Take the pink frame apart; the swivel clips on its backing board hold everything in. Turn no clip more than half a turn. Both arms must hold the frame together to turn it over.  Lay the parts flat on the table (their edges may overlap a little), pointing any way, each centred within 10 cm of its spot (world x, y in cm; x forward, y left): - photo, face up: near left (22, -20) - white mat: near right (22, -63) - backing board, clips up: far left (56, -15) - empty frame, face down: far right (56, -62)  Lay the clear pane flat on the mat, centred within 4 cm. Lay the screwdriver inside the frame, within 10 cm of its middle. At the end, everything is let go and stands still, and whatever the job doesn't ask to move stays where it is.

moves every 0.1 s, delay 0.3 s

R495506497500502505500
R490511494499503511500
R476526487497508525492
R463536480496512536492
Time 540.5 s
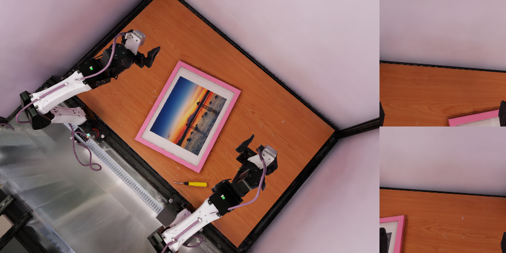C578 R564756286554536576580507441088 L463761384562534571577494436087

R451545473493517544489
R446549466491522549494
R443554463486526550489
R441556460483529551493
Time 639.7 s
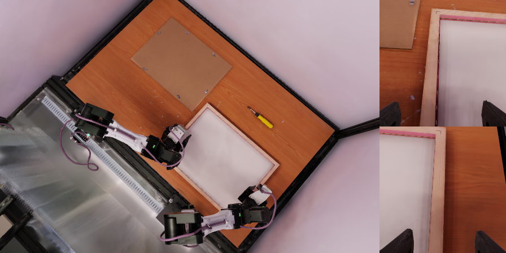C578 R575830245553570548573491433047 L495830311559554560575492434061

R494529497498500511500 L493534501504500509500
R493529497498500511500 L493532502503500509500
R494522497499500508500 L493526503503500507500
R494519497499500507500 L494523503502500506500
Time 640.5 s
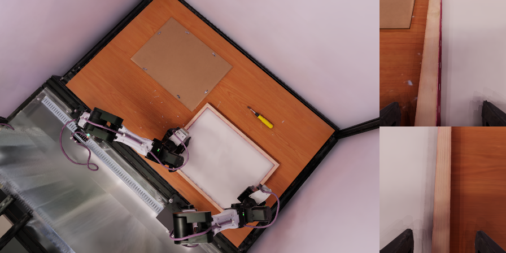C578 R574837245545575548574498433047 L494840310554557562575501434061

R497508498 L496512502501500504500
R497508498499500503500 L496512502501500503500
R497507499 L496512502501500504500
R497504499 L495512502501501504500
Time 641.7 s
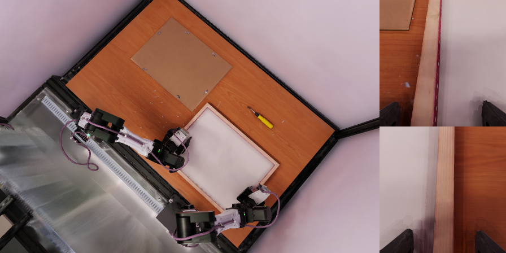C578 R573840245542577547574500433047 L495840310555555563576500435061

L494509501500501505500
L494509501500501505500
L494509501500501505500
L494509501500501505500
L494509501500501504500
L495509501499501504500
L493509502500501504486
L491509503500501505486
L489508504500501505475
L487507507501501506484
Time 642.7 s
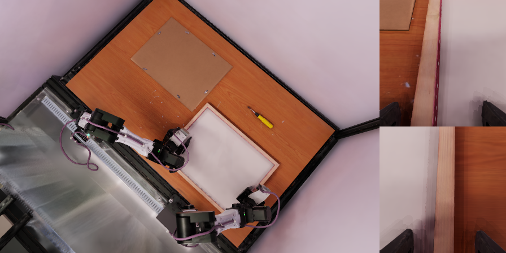C578 R573840244542577547574501433047 L495840310555555563576500434059

R500500500500500500460 L487507506500502506474
R500500500500500500460 L488507503499503507483
R500500500500500500468 L490507501498503507471
R499500502501499500486 L493507498497503507481
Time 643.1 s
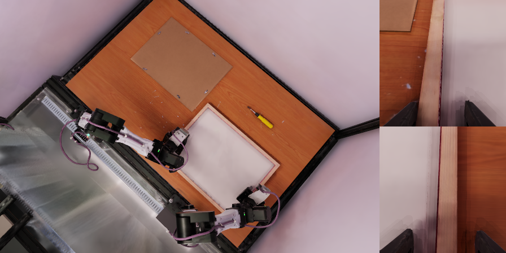C578 R573840244542578547574500433032 L495840311555553564576499435029

R499500502501499500486 L494504496496503506486
R499500502501499500486 L494502496495503505486
R499500502 L495502496495503505486
R499500502 L494502496495503505490
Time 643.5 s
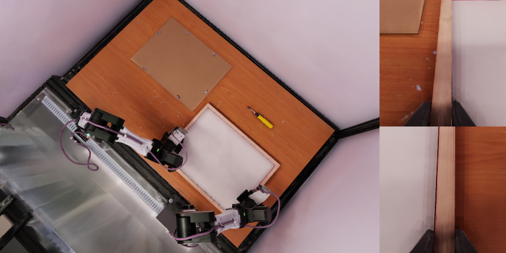C578 R573840244543578546574500432015 L493840312554552566576502436015

R499500502 L494502496495503505490
R499500502 L495502496495503505490
R499500502 L494502496495503505490
R499500502 L494502496495503505490
R499500502 L495502496495503505490
L495502497496502505490
L497502498498502504490
L497502499
L498502501
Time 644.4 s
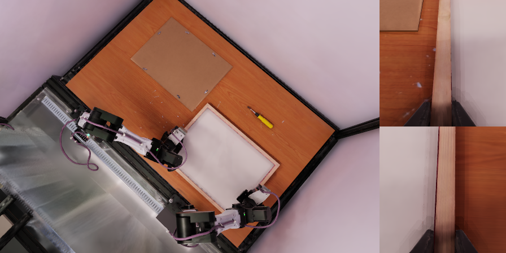C578 R573840244543577547574500433015 L493840312554555563576501435015

L498501501
L498501501
L498501501
L498501501
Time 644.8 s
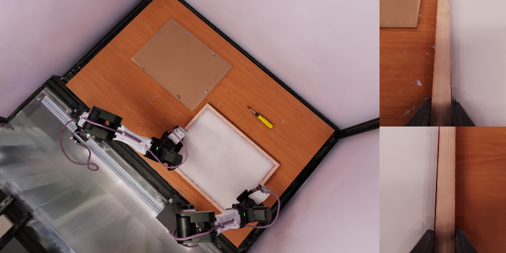C578 R573840244542577547574500433015 L493840312554558562575501434015

L498501501
L498501501
L498501501
L498501501
L498501501
R501495501 L499496502
R502489502 L500491502
R504471504 L502475505
R506454505 L505460507501500500490
R516439513499501498490 L515446515
R526428522501501496490 L524438521502500496490
R540440536501501495490 L539449535503500495490
R548456543502502496490 L549463545504501495490
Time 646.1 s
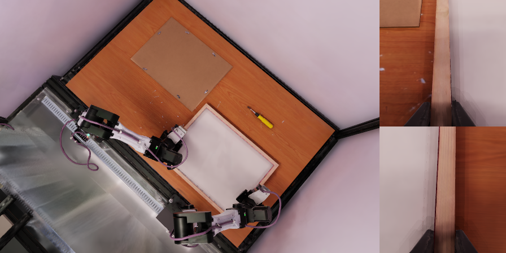C578 R572837244540580545575500433015 L492837312552561560575502433015

R556473549501503497490 L557477552504502496490
R562481551501503497490 L564486554504502495490
R567480550501504494490 L569489554504502493490
R569476551501504492490 L571487554506502491490
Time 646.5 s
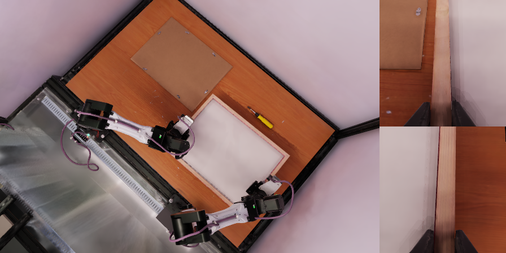C578 R581823255541579545576498435015 L500826321551563558575500434015

R569473551502504492490 L571484555506502491490
R569471552502503491490 L570482556507501491490
R565473548502503491490 L566485552507501491490
R559477544501503492490 L560488548506501492490
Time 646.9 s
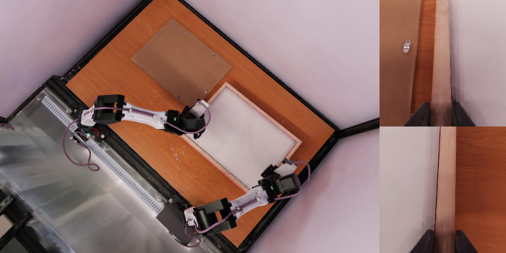C578 R598825270539581543575498434015 L517829337551566556575498434015

R546485534500503492490 L546497539505501492490
R537491526500503492490 L537503532505500492490
R526496516500503492490 L526510523505500492490
R524494514501502490490 L524511518506499490490
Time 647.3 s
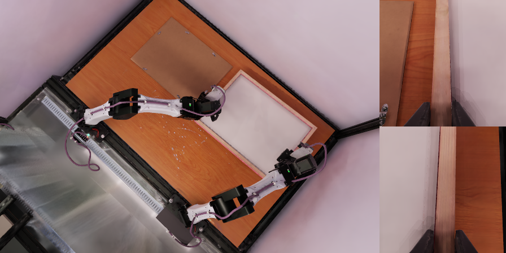C578 R614824285541581542575496434015 L534831352552565555575496434015

R523489513502501489490 L521506516506499489490
R522489510501502489490 L519509515505498490490
R519488508500502491490 L515506512504498491490
R517486506500502491490 L513503508504499492490
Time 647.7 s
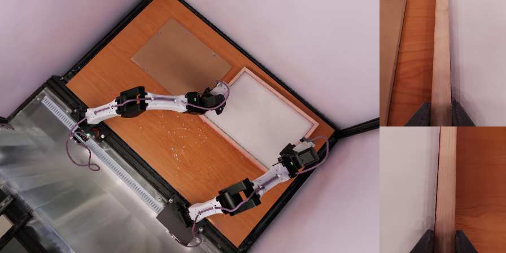C578 R618830290542581540575495434015 L539837358553565554574495433015

R515485504500502492490 L511500507504499493490
R514484503500502493490 L510499507503499494490
R514484503500502493490 L510499507503499494490
R514484503500502493490 L509499507503498494490
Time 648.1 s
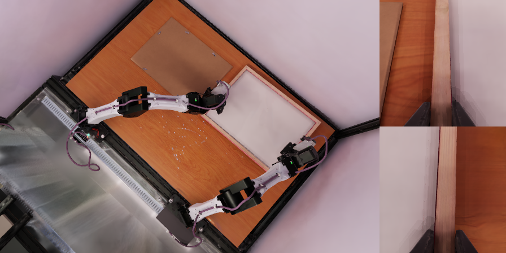C578 R620832291544580541574493433015 L540839359555563555574494433015

R513485503500502493490 L509498505503499494490
R512487502500501494490 L507498505503499495490
R510488501500501495490 L506498505503498496490
R509490501500501496490 L504498504503498497490
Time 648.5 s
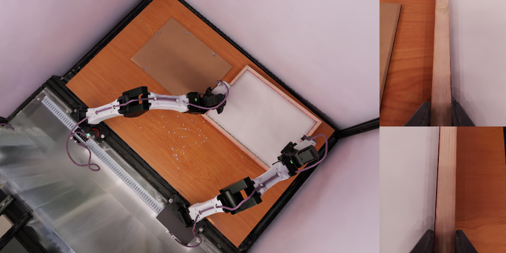C578 R621831292545579541574492433015 L541840360556562555574493433015

R506493500500501497490 L501498503503498499490
R504495500 L499499502
R503497500 L498499502
R503496500 L497499502
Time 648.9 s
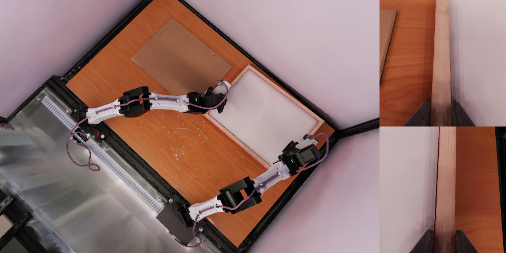C578 R622829292547579540573490433015 L543840360559559555573490433015

R503497500 L497499502
R503497501 L497499502
R502497501 L497499502
R502497501 L497499502
R503497500 L497499502
R502497500 L498499502
R502497501 L498499502
R502497501 L498499502
R502497501 L498498502501499501514
R502498500 L498498502
R502498500 L499497502501499500510
L503497498496500497500
L504492497495500495500
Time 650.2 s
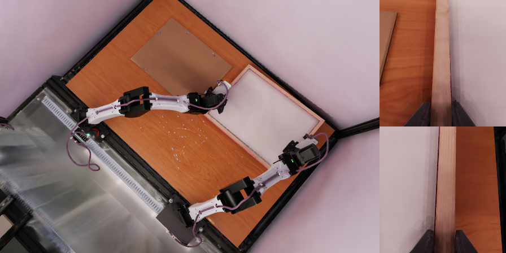C578 R623828293548578540574489433015 L543840361558558558574493433021

R500501498 L504486498495500494500
R500501498 L505471498495500491500
R500501498 L506456498495500489500
R500501498 L506440498496500486506
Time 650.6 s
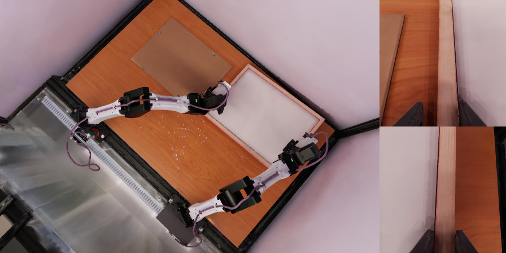C578 R623828294548578541574488434015 L542840361556558560574498433026

R500501498 L507424498496500483506
R500501498 L509409500498503481507
R499502497 L513396501500506479500
R498507495500501502490 L514398507507520483500
R495512495499499504490 L514405509513533489500
R494519497500498506490 L514420513520544493500
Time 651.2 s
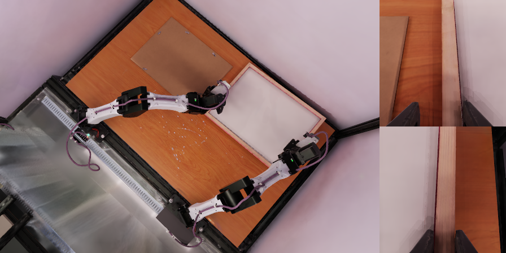C578 R624827294550576542573488433015 L540836361555559559573499432032

R492525498501497507490 L516427517526549494500
R491531499501497508490 L519432513531553491500
R490537500502496510490 L521431507535556489500
R487542501502495511490 L522427502538557484500
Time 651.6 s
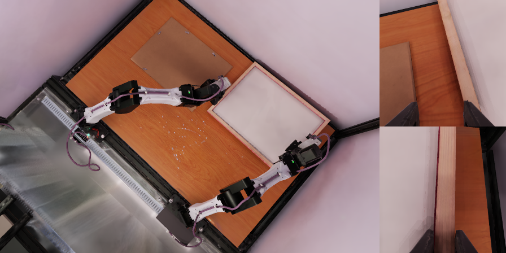C578 R626826293553575541571488430015 L538828364564560548552512416033

R485545501502495512490 L523421502541557480500
R484541502502495511490 L521419502544556475500
R484537502502495510490 L520419503546555472500
R483533502501495509490 L518424503548553470500
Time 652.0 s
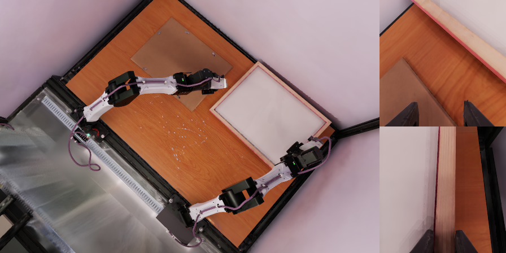C578 R628829292552574543570492429015 L536832370574561528505537407033

R482530502500495509490 L516431502549552469500
R481529501499495509490 L513443501549549468500
R480529501498494509490 L511454500548548468500
R480529501498494509490 L510460501548546467500
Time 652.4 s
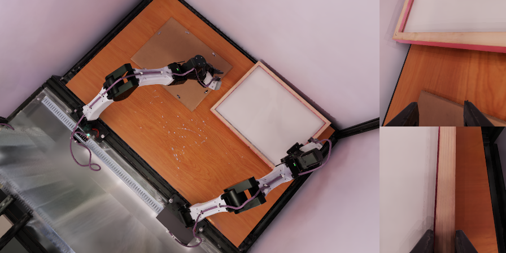C578 R629832292551574545570495429015 L537827375586550508468566432033

R480529501498495509490 L509459501548544465500
R480528501498495509490 L508461499539537467500
R482523502498495508490 L506466496531531471500
R487513502498495505490 L505473493519523477500
